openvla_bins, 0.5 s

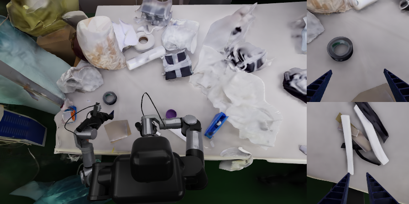R -27 261 1146, 1 36 93, 94 -31 11, 34. L -357 59 1109, 20 -51 84, 98 18 -12, 103. Camera 1256, -1 -35 -94

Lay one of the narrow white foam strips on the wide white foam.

119 139 129 128 128 128 85 128 128 128 128 128 128 255
